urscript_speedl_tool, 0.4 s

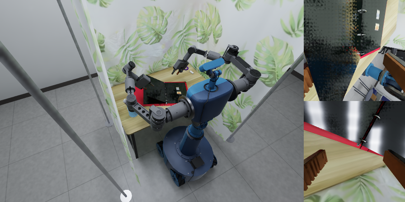R 236 1025 1191, -45 88 -13, -75 -46 -47, 68. L -16 1022 992, 68 73 6, 73 -68 3, 68. Camera 1166, 0 78 63, 100 0 0

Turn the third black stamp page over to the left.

speedl(in_tool([0.026, -0.051, 0.016, 0.05, 0.09, -0.14]), a=5) # right
rq_move(0) # right
speedl(in_tool([-0.003, -0.045, 0.016, 0.02, 0.00, 0.00]), a=5) # left
rq_move(0) # left
